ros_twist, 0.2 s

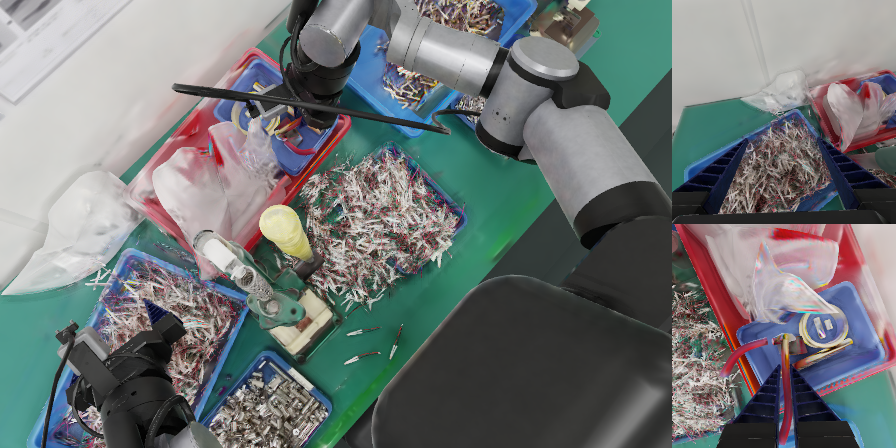R 491 -217 87, 10 34 -93, 95 -31 -1, 15. L 431 220 216, 78 -12 -61, -17 -99 -2, 103. Camera 197 8 1007, 13 -14 -98, -74 -67 0

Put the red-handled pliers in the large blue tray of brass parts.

right_twist: {linear: {x: -0.012, y: -0.068, z: 0.145}, angular: {x: -0.01, y: -0.01, z: -0.01}}
right_gripper: {position: 0.000}
left_twist: {linear: {x: 0.000, y: 0.000, z: 0.000}, angular: {x: 0.00, y: 0.00, z: 0.00}}
left_gripper: {position: 0.103}
